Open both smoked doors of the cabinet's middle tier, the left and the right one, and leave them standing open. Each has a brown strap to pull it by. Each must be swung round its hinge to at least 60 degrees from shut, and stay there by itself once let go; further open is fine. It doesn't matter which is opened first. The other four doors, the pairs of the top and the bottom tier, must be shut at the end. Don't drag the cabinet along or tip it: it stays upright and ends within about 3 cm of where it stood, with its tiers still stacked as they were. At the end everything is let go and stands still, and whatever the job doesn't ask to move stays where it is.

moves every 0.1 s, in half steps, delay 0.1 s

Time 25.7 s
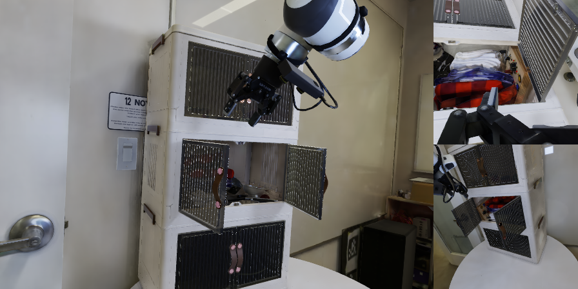C502 R511496419452582532425481437087e621416320

hold
hold
hold
hold
hold
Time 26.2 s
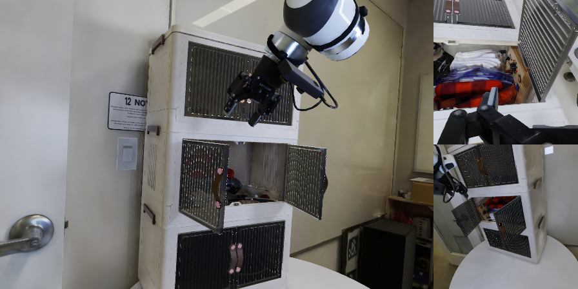C502 R511496419452582532425481437087e621416320

hold
hold
hold
hold
hold
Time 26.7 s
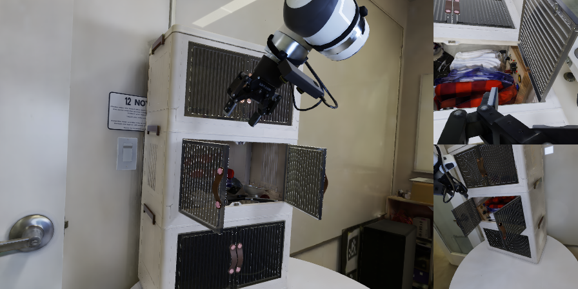C502 R511496419452582532425481437087e621416320

done
